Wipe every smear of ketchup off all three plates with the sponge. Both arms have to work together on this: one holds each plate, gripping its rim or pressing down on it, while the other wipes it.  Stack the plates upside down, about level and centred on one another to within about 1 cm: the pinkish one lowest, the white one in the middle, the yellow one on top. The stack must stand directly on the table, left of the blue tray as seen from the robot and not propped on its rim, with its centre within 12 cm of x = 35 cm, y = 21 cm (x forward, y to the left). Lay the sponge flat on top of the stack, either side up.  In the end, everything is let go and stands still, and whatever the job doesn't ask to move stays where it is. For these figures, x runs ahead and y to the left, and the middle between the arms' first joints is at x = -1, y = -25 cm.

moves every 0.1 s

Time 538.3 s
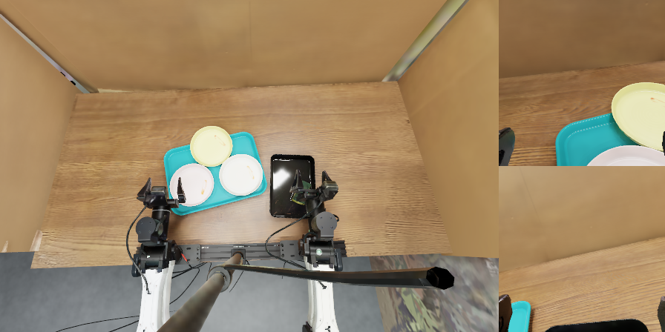C571 R544680306495499600597524505094 L417687303492508599599511507094

R500503499497501500500 L501502504496500499500
R500506498493501500500 L501504508493500497500
R500508496489503500500 L502507515486501495493
R500503495487504500500 L503503520484501493493
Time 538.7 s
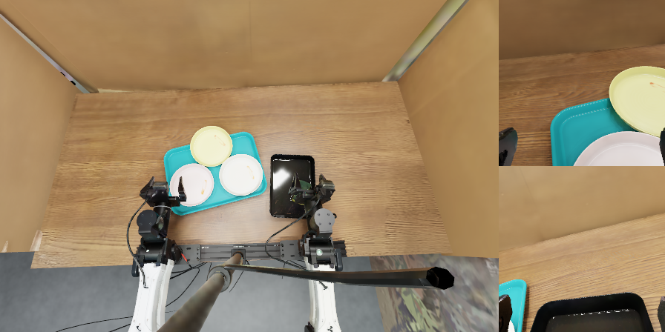C571 R543687306495511599597524502094 L417692305493519598599510506090

R502498494486506500494 L504500524483501492489
R505496495486507500494 L504501525482501492492
R506498495486508500494 L505501526483502491489
R506499495486508500500 L506501526483503491492
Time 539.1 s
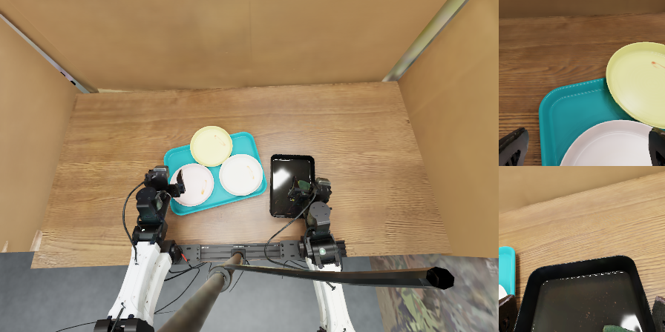C571 R542694303498537593598521493087 L418696313495546589600502504074

R505499496486508501495 L507503526482503490489
R505499497486508501500 L506502526482502490493
R504499498486508501495 L505501528483501490489
R503499498486508501500 L504502528483501490492
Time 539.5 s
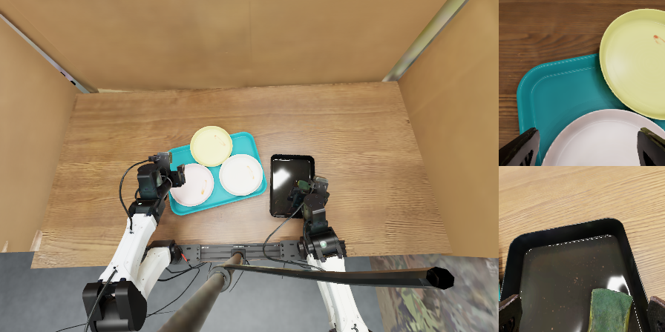C571 R542700300504558582597517484081 L420702321502569573600494503059

R502499499486508501495 L504501529483501490489
R502500499486508501500 L504502529483501490493
R501501500486508501495 L504503529483501490489
R501501500486507501500 L504503529483501490492
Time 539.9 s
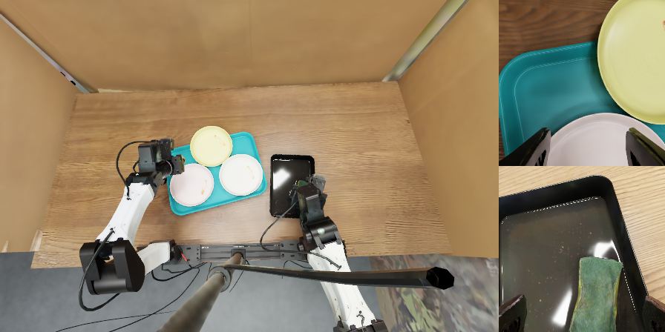C571 R543705297508573568596511476075 L420706327508582556599487505047

R500501501486507502495 L504504530483501489489
R499501502486506502500 L504504530484501490493
R498497505492505502500 L503501523490500492500
R497496505494504502500 L503500520492500493492
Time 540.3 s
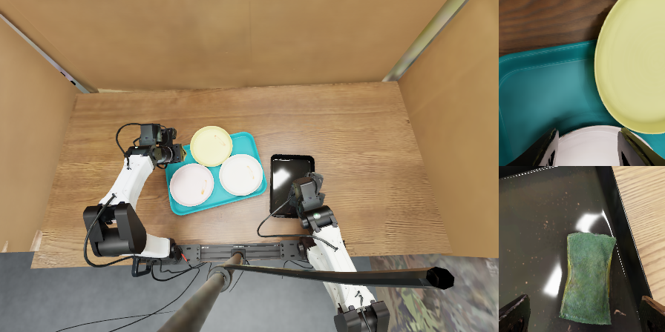C571 R543710295512586550595504470071 L422709334516592536598480508034

R497496505494504502500 L502500517491500493492
R497496505494504502500 L501502519491500493500
R497496506495503503500 L501503516493500494500
R497493507499503503500 L501501512496500495500
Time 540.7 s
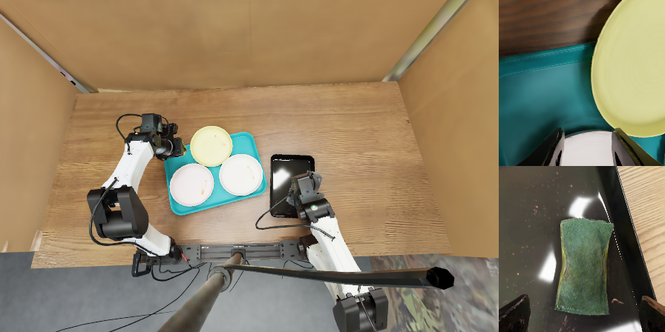C571 R543712294514591540594500467071 L422710338520595525597477510029

R497492508499503502494 L500500511497500495493
R497493507499503502494 L500501511495500495493
R497494507498503502500 L500503513494500495500
R497495506497503502500 L500504513494500495500
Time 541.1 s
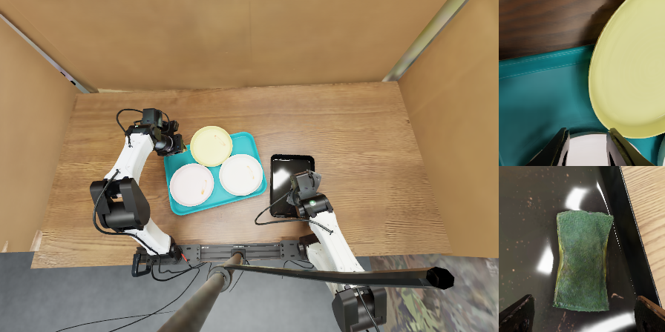C571 R543713293514593535594499466065 L423711340522595520596475511022

R497493508499502502500 L500502511497500496500
R498492509 L499501508499500496500
R498490509502502502500 L499499506500499497500
R498490509502502501500 L499500505
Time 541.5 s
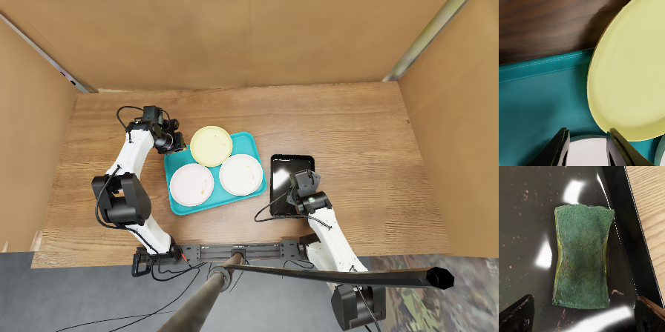C571 R542714293514594531594497465065 L423712341524596517596474512022

R498490509503502501500 L499500505
R499490509503502501500 L499500504
R499492507 L499501503
R500495504 L499500502
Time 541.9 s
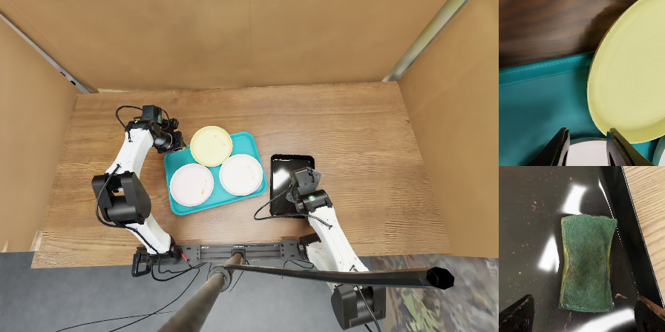C571 R542712295514593533593499464065 L423712342525595517595472513022

R500499501
hold
hold
hold
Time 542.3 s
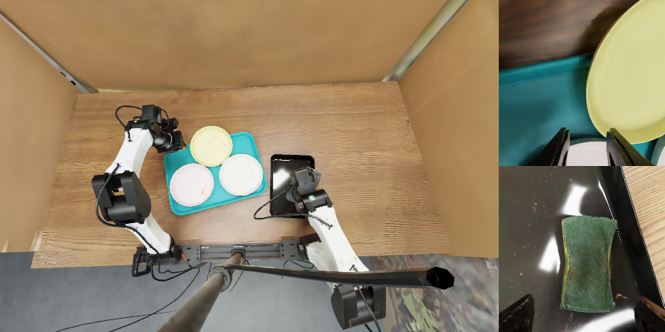C571 R542712295514593533593499463065 L423712343526595517595472513022

hold
R502506502 L502507502
R503512504 L503514504
R505523506 L507525507501500500500
R507535503498500499500 L511534507
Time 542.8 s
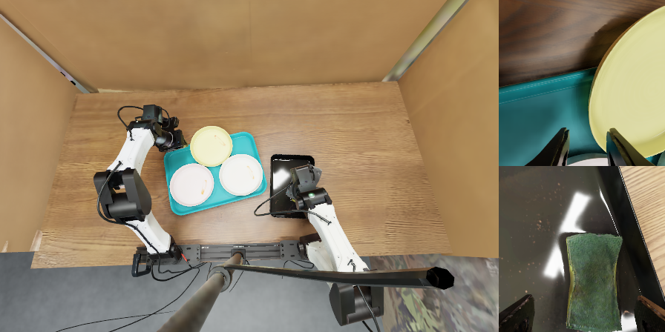C571 R543714299514592537592502461065 L423715346526594521595471513022

R508542498495499499500 L513538500
R507541497495498499500 L515538496497501500500
R505534496496498499500 L514528495497502501500
R503528494495497499500 L511521494497501501500
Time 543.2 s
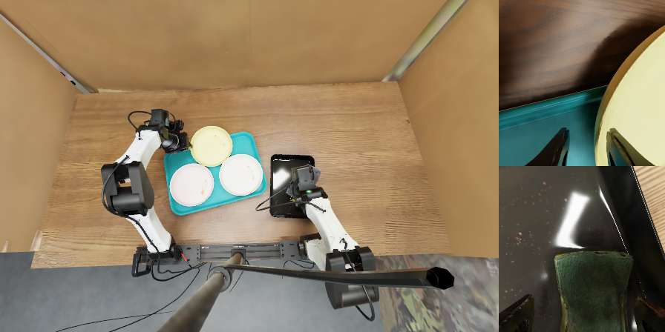C571 R545724302515592536592501460065 L425724348526594520595471513022

R502521492496497500500 L508515494
R502517492496497500500 L507512493
R501513490497497500500 L506511492
R500512490497498500500 L506510492
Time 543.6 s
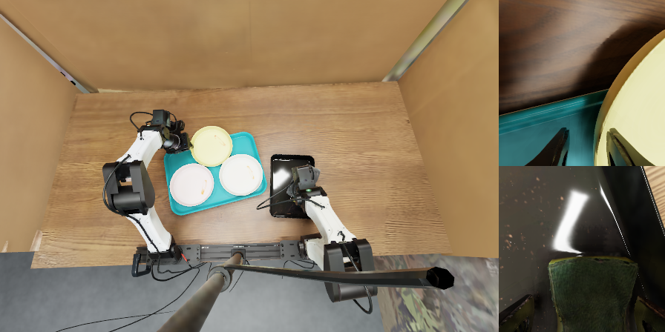C571 R545726303515593535592500461065 L425725348526594520595471514022

R500510490497498500500 L506510493
R500510491497498500500 L506510493
R500510491497498500500 L506510493498502501493
R500510491497498500500 L504508494499502501493
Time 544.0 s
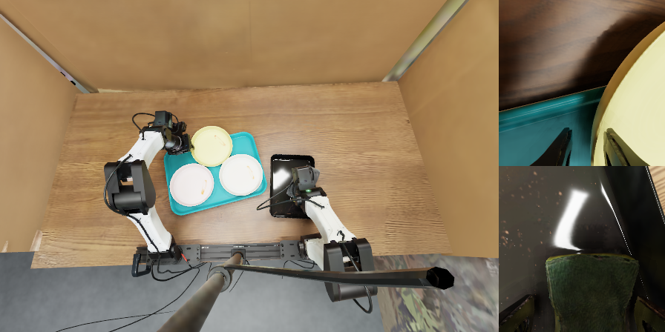C571 R545727302514593534592500461065 L427727347527594519595471513017

R500508493498498500490 L501505497500501501490
R500505496499499500490 L500502498500500501493
R500503498499499500475 L500500499500500501488
R500501499500500500479 L499500500500500501491
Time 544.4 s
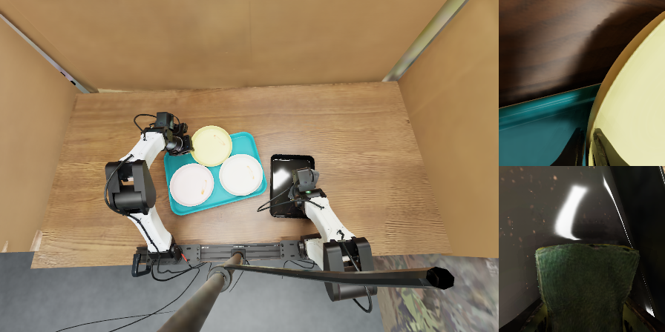C571 R545729300514593533593499462044 L428728347527594519595470513004

R500496500500500500483
R500492500500500500487 L497500500
R500476501500500500488 L497500500
R499461504502500500488 L497500500
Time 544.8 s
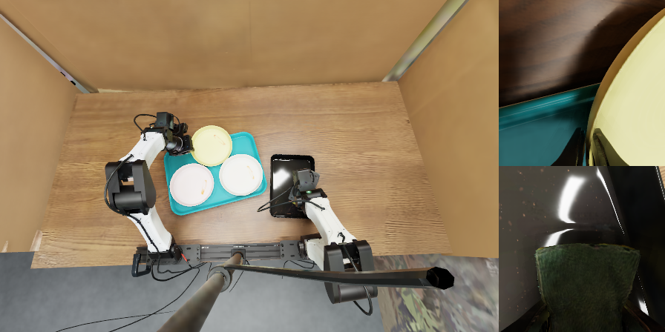C571 R546727297515595527593496463042 L428728347528594519595470512003

R498464511505500501490 L497500500
R497457519508500501490 L497500500
R497454512505500501490 L497500500
R497461513506500501490 L498500500
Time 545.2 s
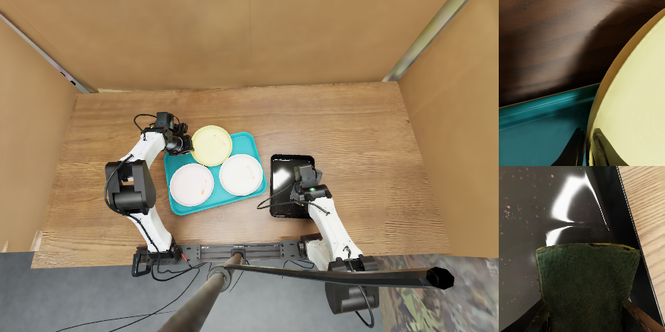C571 R546719297515595526593496463042 L428728347528594519595470512003

R485466523508496501490 L498500500
R474474525506491500490 L498500500
R476479521505492500490 L498500500
R474484522505492500490 L498500500
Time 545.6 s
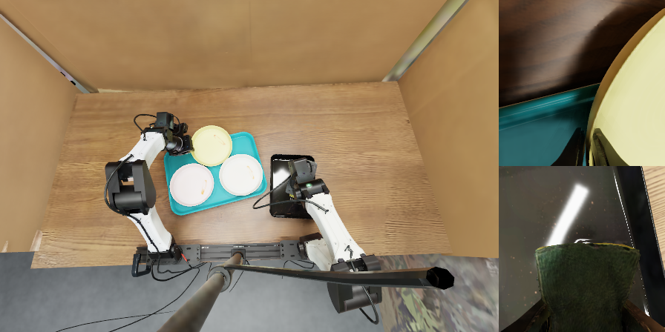C571 R540712302511594532595499470042 L428728347528594519595470512003

R470487525505491499490 L498500500
R464488530506489499490 L498500500
R463487532507489499490 L498500500
R463486532507489499490 L498500500
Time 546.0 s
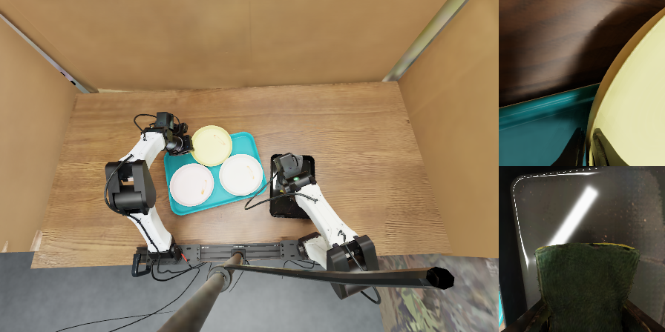C571 R529712308507594534599499483042 L428728347528594519595470512003

R463486532507489499490
R462487532507488499490
R461487532507487498490
R461487531506487498490
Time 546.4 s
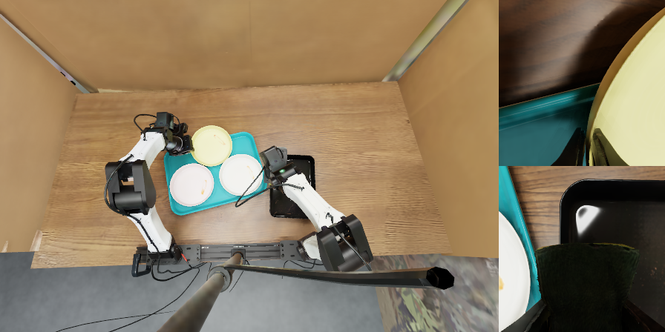C571 R516712316501593537600499498042 L428728347528594519595470512003

R460487532506486498490
R459487532507486499490
R459488531507486499490
R458488530506485499490
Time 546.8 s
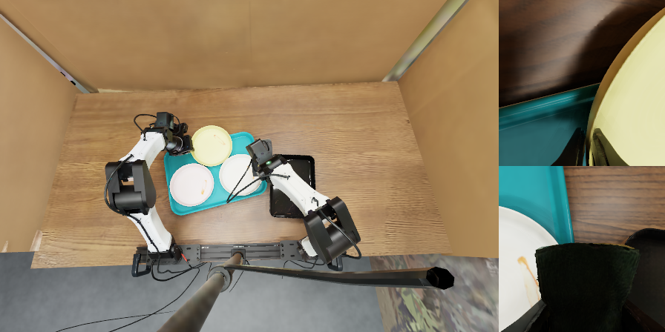C571 R505712324497592540599498513042 L428728347527594519595470512003

R457488530506485499490
R456488530506485500490
R454488528505484500490
R453488528505484501490
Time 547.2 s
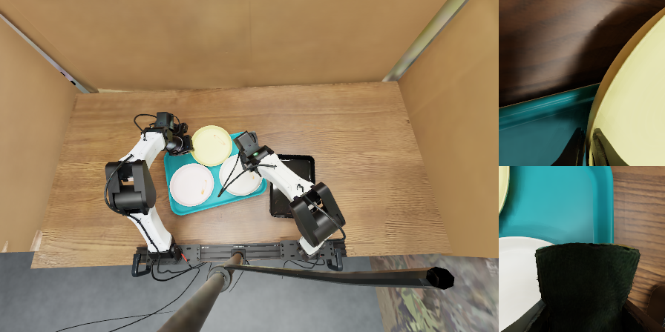C571 R494712331493591541597496525042 L428728347527594519595470512003

R453488527505484501490
R453489527505484501490
R452489527505483501490
R453490525504483501490
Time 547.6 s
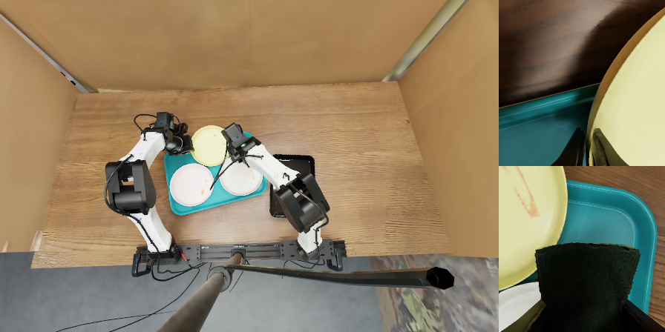C571 R480712340486589543591495541042 L428728347527594519595470512003

R453490524504483501490
R455491521504484500490
R459491518503485500490
R465492514503487500490
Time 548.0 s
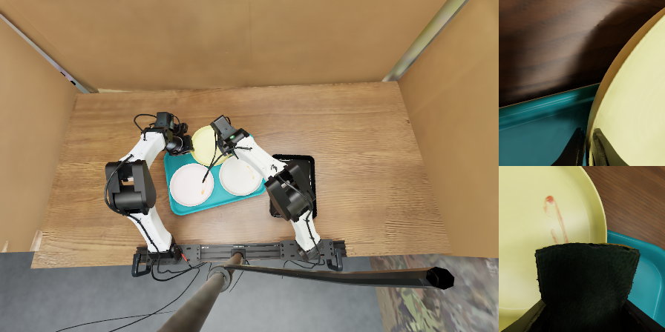C571 R470712347480588542584493554042 L428728347527594519595470512003

R469491512503489501490
R473491510502491501490
R476491508502492501490
R478492507502493501490
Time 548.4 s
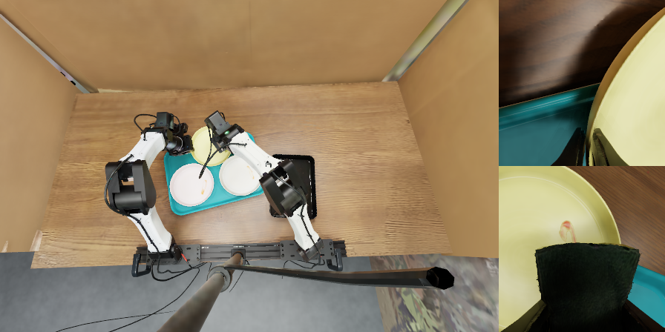C571 R465712350478588542580492559042 L428728347527594519595470512003

R480492505502494501490
R481493504502495502490
R481493504502495502490
R481492504501495502490
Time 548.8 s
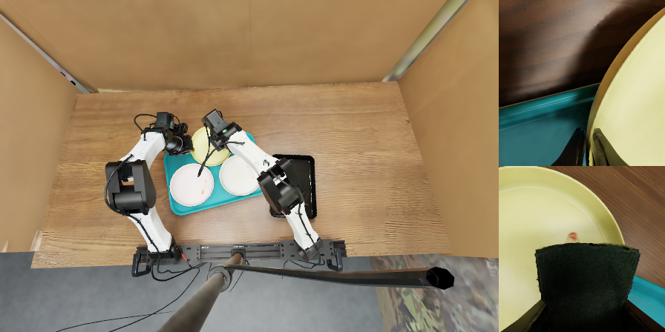C571 R462712352476588542578491562042 L428728347527594519595470512003

R483492503501496501490
R484492502501497501490
R486492501502497502490
R488493500502498502490
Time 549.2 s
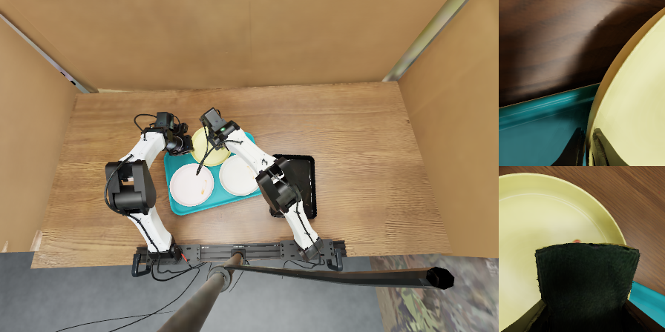C571 R460712353476588541576491564042 L428728347527594519595470512003

R489493500
R489493500
R489493500
R490493500
R493495501
